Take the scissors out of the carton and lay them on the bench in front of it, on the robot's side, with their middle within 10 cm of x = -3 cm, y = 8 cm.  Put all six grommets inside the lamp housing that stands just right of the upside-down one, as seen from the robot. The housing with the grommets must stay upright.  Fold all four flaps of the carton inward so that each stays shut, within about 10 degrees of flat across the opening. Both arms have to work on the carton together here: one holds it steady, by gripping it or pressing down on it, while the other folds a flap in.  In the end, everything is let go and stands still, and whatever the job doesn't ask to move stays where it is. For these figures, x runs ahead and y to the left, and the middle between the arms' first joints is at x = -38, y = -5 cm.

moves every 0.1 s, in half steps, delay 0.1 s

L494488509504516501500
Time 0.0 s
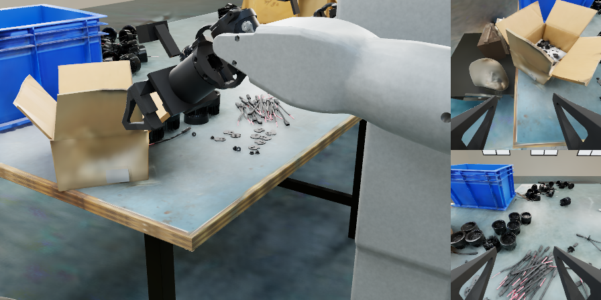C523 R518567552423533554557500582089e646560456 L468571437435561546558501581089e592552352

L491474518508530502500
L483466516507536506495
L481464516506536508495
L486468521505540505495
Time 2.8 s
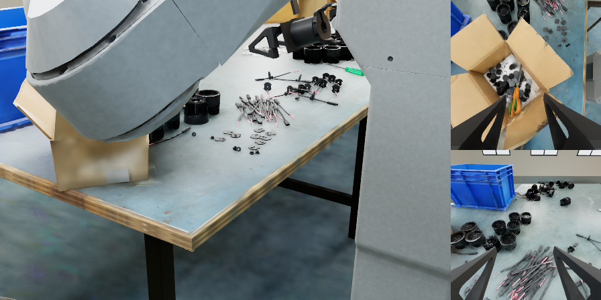C523 R518567552423533554557500582089e646560456 L449562468521584549589503455059e480529342

L446544525412518521500e369430648
L447542522416512522500e377426642
L448532518427510520500e390428623
L451528514433506520500e401428613
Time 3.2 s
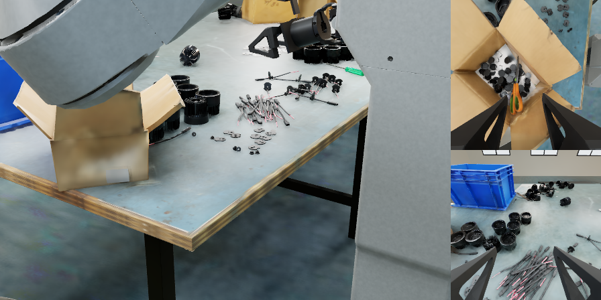C523 R518567552423533554557500582089e646560456 L448567470522593530586496450055e472526352

L454524511440502518500e410428601
L456522509444498517500e420432593
L461520509450496516500e431436584
L465518508457496514500e439440575
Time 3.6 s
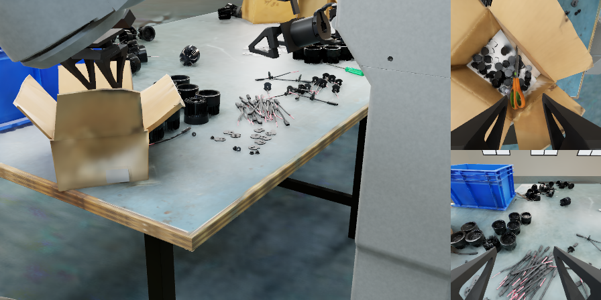C523 R518567552423533554557500582089e646560456 L445572471518598508586488450055e463519363

L471512507468496512500e452446558
L476504504479498509500e467460539
L481496503490498506500e480476520
L489494501
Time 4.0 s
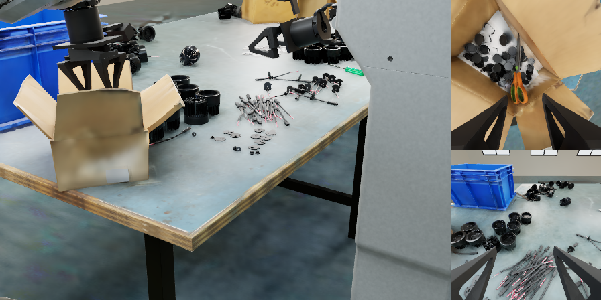C523 R518567552423533554557500582089e646560456 L442573473514599493587485453055e457514370

hold
L501506494
L501506494
L501508494
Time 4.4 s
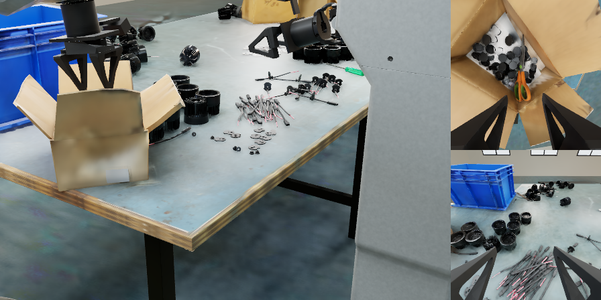C523 R518567552423533554557500582089e646560456 L441572473513599495588486454055e456513371

L501506494
L501504496
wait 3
L501530504500498494493
L500560508502494486493
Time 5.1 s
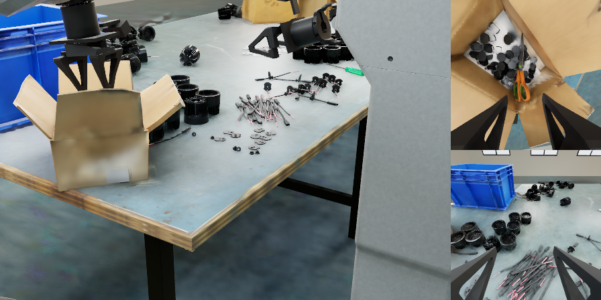C523 R518567552423533554557500582089e646560456 L441573473514599494588485454052e457514371

L502552507502496486500
L511556505500496484500
L508562510501494482500e507518522
L499544510501494488500e499506518
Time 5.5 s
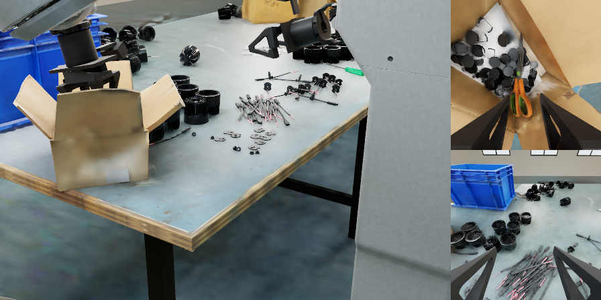C523 R518567552423533554557500582089e646560456 L442586474525597496587475458048e459519373

L501538504
L504538507
L502532507502500499500
L510532502
